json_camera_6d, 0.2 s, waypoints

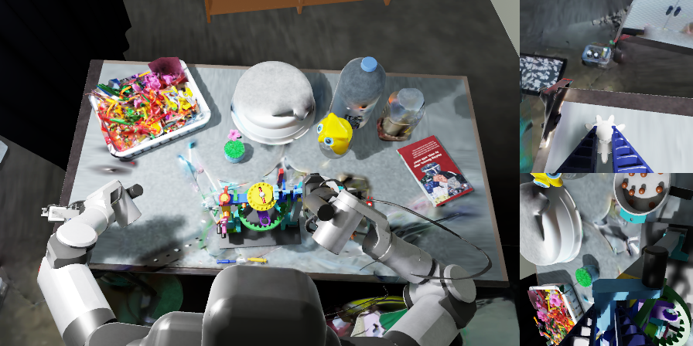R 118 50 1105, -10 -19 98, 5 98 19, 18. L -593 170 1244, -80 31 52, -10 -91 39, 14. Camera 1326, 2 -40 -91
{"right": {"position": [0.118, 0.050, 1.105], "rotation": [0.993, -0.072, 0.089, 0.053, 0.980, 0.193], "gripper": 0.018}, "left": {"position": [-0.593, 0.170, 1.244], "rotation": [-0.598, -0.260, -0.758, -0.102, -0.914, 0.393], "gripper": 0.014}}

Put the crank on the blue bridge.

{"right": {"position": [0.117, 0.050, 1.105], "rotation": [0.994, -0.070, 0.081, 0.054, 0.982, 0.181], "gripper": 0.026}, "left": {"position": [-0.578, 0.162, 1.237], "rotation": [-0.638, -0.405, -0.655, 0.088, -0.883, 0.461], "gripper": 0.000}}
